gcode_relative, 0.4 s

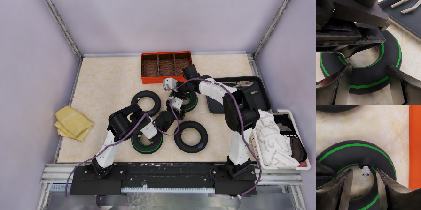R 412 -60 65, 24 58 -77, 96 -5 26, 38. L 346 -77 62, 83 -55 -8, -55 -84 1, 56. Camera -160 10 979, 48 4 -88, 1 -100 -4

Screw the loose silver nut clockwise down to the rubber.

T1 G91 G1 X-0.5 Y0.2 Z0.5 A-0.2 B-0.1 C0.4 S0.0
T2 G91 G1 X0.0 Y0.0 Z0.0 A0.0 B0.0 C0.0 S55.7
